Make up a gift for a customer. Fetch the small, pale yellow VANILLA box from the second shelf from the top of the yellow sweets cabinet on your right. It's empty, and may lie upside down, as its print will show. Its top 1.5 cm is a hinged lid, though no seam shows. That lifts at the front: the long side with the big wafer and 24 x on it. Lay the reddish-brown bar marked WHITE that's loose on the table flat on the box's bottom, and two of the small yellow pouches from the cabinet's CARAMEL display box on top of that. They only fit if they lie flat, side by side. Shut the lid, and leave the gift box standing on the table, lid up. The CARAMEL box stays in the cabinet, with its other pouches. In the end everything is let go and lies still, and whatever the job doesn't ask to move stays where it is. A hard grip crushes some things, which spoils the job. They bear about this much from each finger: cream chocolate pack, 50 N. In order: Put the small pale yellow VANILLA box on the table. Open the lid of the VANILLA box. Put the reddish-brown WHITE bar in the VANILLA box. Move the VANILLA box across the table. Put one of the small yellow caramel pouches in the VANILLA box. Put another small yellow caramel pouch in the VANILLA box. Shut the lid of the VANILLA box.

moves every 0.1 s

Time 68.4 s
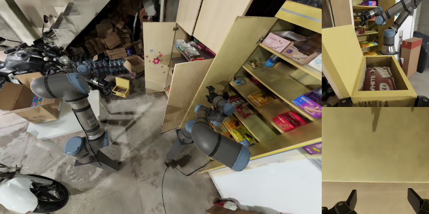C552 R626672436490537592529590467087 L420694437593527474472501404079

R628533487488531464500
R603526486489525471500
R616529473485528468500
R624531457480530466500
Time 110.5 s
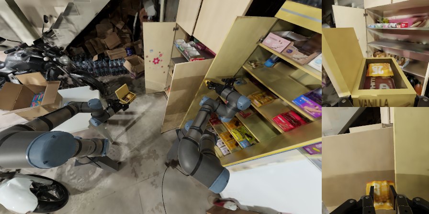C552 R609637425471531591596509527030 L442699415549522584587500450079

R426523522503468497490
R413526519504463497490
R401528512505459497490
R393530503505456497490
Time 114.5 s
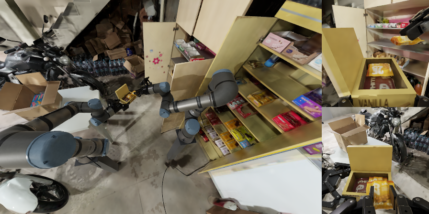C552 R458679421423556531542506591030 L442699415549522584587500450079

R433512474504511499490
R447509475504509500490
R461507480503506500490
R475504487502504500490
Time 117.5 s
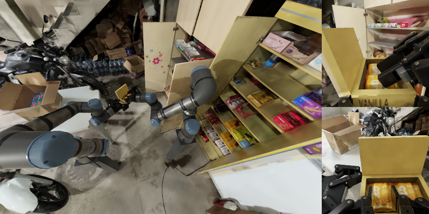C552 R441692415427555540550503587035 L442699415549522584587500450079

hold
hold
hold
R499492500
R500473501
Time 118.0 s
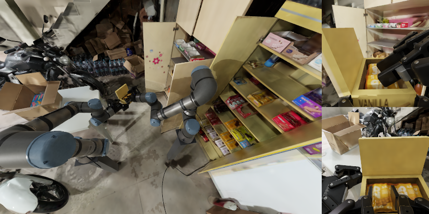C552 R440691415427555540549504587034 L442699415549522584587500450079

R502448502
R507425503
R513415504
R515423505
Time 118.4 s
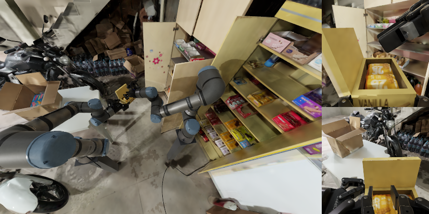C552 R441676415426555539549504587034 L442699415549522584587500450079

R513444504
R509466503
R506482502
R503492501
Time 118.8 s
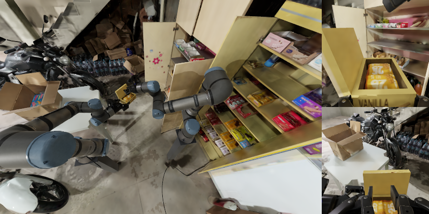C552 R444666416426555539549504587034 L442699415549522584587500450079

R502496501
R501499501
hold
hold
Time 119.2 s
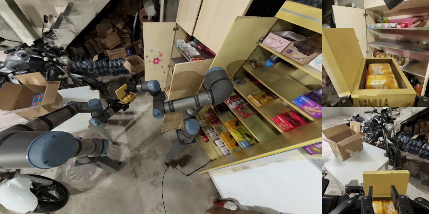C552 R444665416427555539549504587034 L442699415549522584587500450079

hold
R498501501500500499500
R492501501499500497500
R484502502498499494500
R474503503497499490500
R465503505495498486500
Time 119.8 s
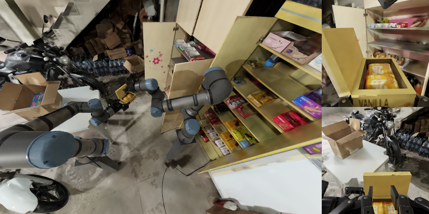C552 R441665417429559538549503587034 L442699415549522584587500450079

R459504507494498483500
R455505509492498480500
R454506512490498477500
R456507514489498475500
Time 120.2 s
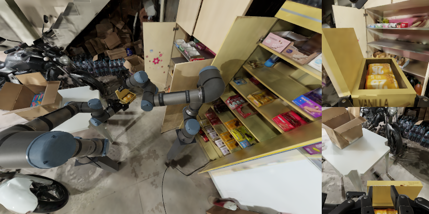C552 R430666419439571533548500588034 L442699415549522584587500450079

R460507515487499474500
R466507516486499474500
R473507516485500475500
R480506516485501476500
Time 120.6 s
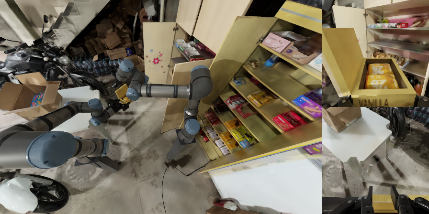C552 R422667423455586524547500588034 L442699415549522584587500450079

R487505515485501478500
R492504514486502480500
R496504511487502483500
R499503509489502486500
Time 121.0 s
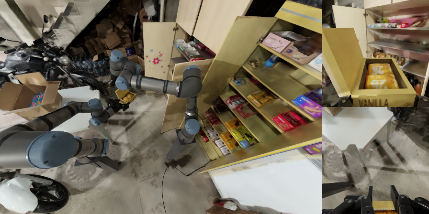C552 R419668426471595514549502587034 L442699415549522584587500450079

R500502506492501490500
R500502504495501493500
R500502502497500496500
hold
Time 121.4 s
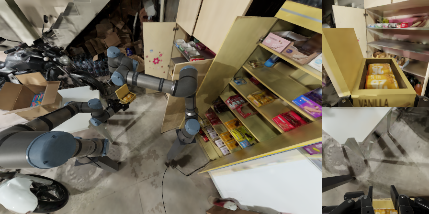C552 R419668427477597509550503587034 L442699415549522584587500450079

hold
hold
R500506499
R500511499
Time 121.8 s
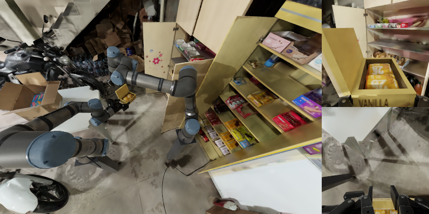C552 R419669427478597508549504587034 L442699415549522584587500450079

R501515499
R501519499
R501520498
R501520498
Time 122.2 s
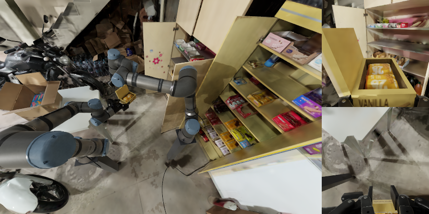C552 R419673427478597508549503587034 L442699415549522584587500450079

R501520498
R501520498
R504516496
R508512494
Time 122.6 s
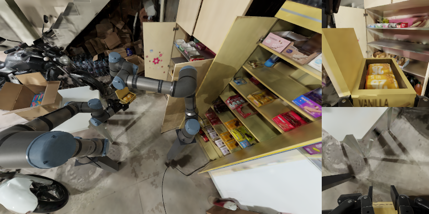C552 R420678427479597508549503587034 L442699415549522584587500450079

R511506492
R514500490
R516496490
R517494489
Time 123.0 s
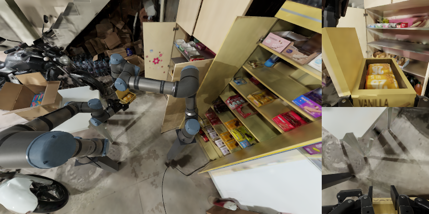C552 R423679425479597508549504587034 L442699415549522584587500450079

R517494489
R518495489
R518495489
R518496489
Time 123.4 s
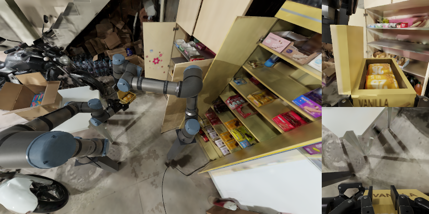C552 R427678423479597508549504587035 L442699415549522584587500450079

R518497489
R518499489
R518500489
R518502489
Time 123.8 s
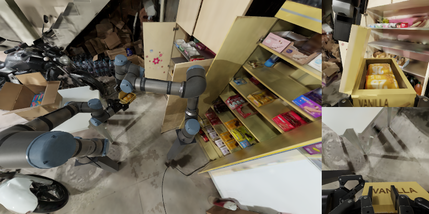C552 R431677421478597508549504587035 L442699415549522584587500450079

R518503489
R517505489
R517506489
R516508489
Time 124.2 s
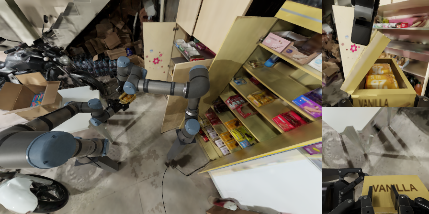C552 R435679418478597508549504587035 L442699415549522584587500450079

R515509490
R514510490
R511508492
R510508493
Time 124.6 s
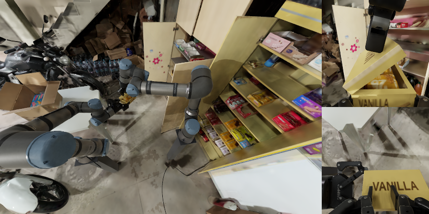C552 R439681416478597508549504587035 L442699415549522584587500450079

R509508494
R509509494
R507507496
R506507496
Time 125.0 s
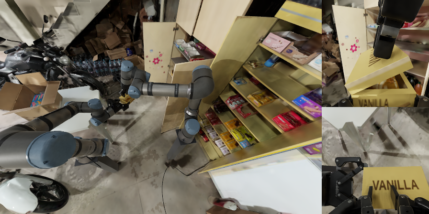C552 R441683415478597508549504587035 L442699415549522584587500450079

R505506496
R505507496
R504507496
R504506497
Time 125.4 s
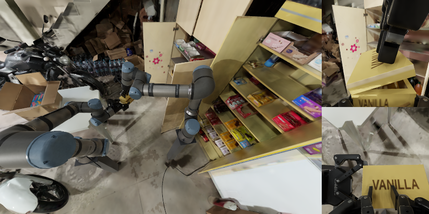C552 R442685414478597508549504587035 L442699415549522584587500450079

R503505497
R503505498
R503505498
R502505498
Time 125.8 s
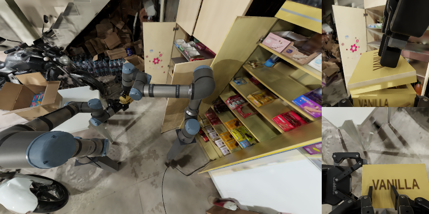C552 R442686414478597508549504587035 L442699415549522584587500450079

R502504498
R502504498
R502503498
R502503498
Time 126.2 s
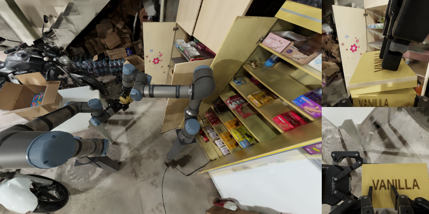C552 R443687414478597508549504587035 L442699415549522584587500450079

R502503498
R501503498
R501503498
R501504498
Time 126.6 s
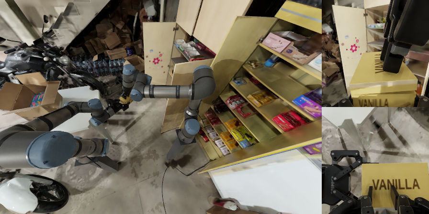C552 R443688413478597508549504587035 L442699415549522584587500450079

R501504498
R502504498
R502504499
R501502499
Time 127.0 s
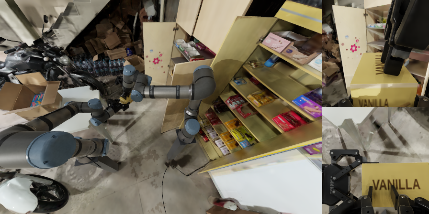C552 R443689413478597508549504587035 L442699415549522584587500450079

R501502499
R501502499
R501502499
R501502499
R501502499
R501501499
R501501499
R501501499
R501501499
R501501499
R501501499
R501501499
R506483500
R516450500
R523432501
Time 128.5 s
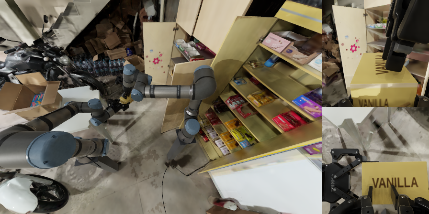C552 R444685413479597508549503587035 L442699415549522584587500450079

R520437501
R516455501
R510473500
R505486500
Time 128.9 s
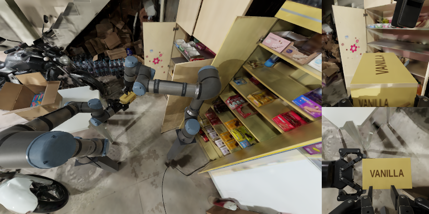C552 R448673413479597508549503587035 L442699415549522584587500450079

R503493500
R501496500
R501498500
hold
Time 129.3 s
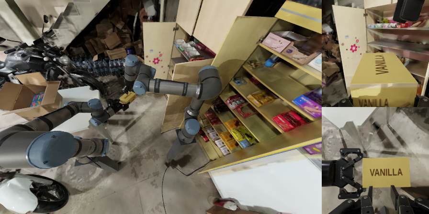C552 R449672413478597508549504587035 L442699415549522584587500450079

hold
hold
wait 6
L496502505500498500490
L484507518499495500490
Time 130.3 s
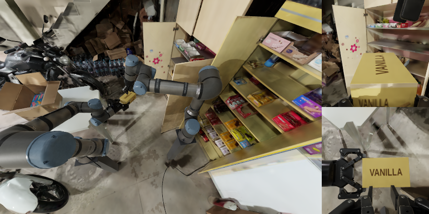C552 R449672413478597509549504587035 L442699415548522585587500450079

L465516537498489500490
L440527558497482500490
L412540577496475500490
L424535564497479500490
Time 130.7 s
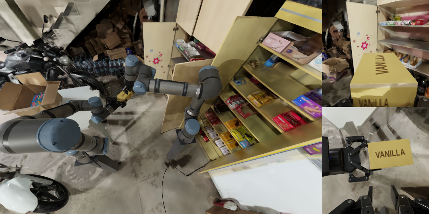C552 R449672413478597509549503587035 L430705427537524590592499462079

L402546571496474500490
L379559574496469500490
L398550559497474500490
L373564559496469500490
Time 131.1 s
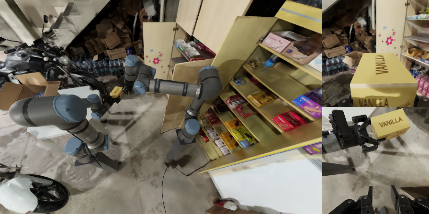C552 R449672413478597509549503587035 L405716444517527595599498483079

L403550540497477500490
L377565538496471500490
L405551526497478500490
L376569522496472500490
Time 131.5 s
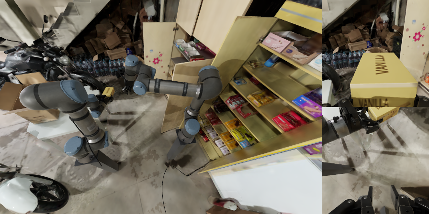C552 R449672413478597509549503587035 L379730454496530595600498505079

L404554514497478500490
L378572506496472499490
L406557501497479499490
L384573491497473499490
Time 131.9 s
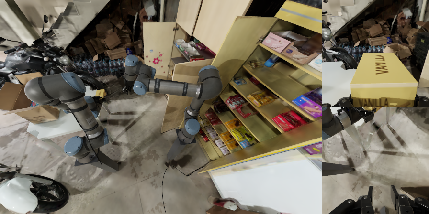C552 R449672413478597509549503587035 L353745457477532592597498525079

L412557490498479499490
L394571479497474500490
L386581466497471499490
L408567470497477500490
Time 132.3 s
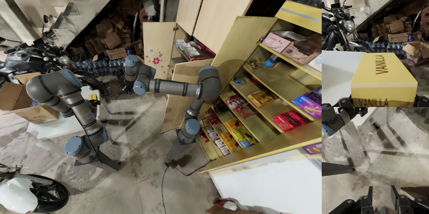C552 R449672413478597509549503587035 L328761453458535584589499545079

L407571460497476499490
L416568456497477499490
L425564455497478499490
L441552462498482499490
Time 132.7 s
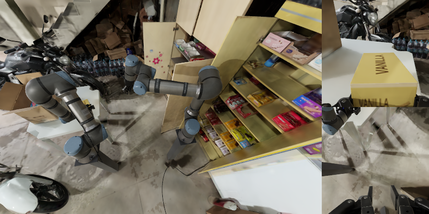C552 R449672413478597509549503587035 L308777444443537574579500561079

L461536473499488500490
L477521483499493500490
L488511490500496500490
L494506495
